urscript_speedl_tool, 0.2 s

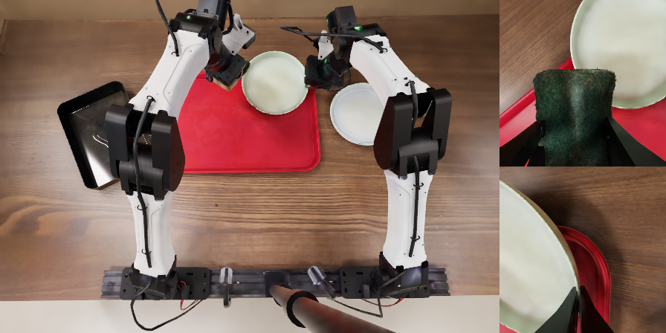R 156 772 485, -32 93 16, 94 33 -2, 3. L -50 692 475, 24 92 31, 79 0 -61, 43. Camera 806, -1 95 31, 100 1 0

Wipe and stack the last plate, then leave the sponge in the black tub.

speedl(in_tool([0.000, 0.000, 0.000, 0.00, 0.00, 0.00]), a=5) # right
rq_move(255) # right
speedl(in_tool([0.007, 0.002, 0.001, 0.00, 0.00, 0.00]), a=5) # left
rq_move(166) # left
